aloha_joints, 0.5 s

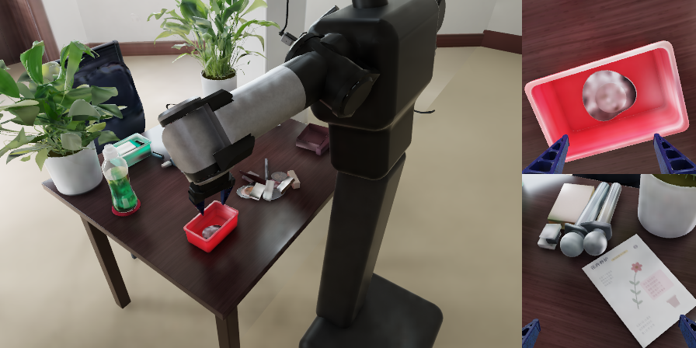R joints -3 -47 -8 -126 -50 63 -83, 436 -288 249, 73 26 -63, 30 -95 -4, 103. L joints -28 82 -52 -128 54 62 43, 261 292 111, 17 -4 -98, -25 -97 0, 66. Camera -315 841 843, 47 -63 -62, -81 -59 0
[-0.485, 1.437, -0.909, -2.233, 0.945, 1.089, 0.754, 0.64, -0.045, -0.821, -0.133, -2.198, -0.870, 1.103, -1.456, 1.00]

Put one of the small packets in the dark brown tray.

[-0.485, 1.437, -0.910, -2.234, 0.945, 1.089, 0.754, 0.64, -0.344, -0.668, 0.281, -2.124, -0.881, 1.327, -1.415, 1.00]
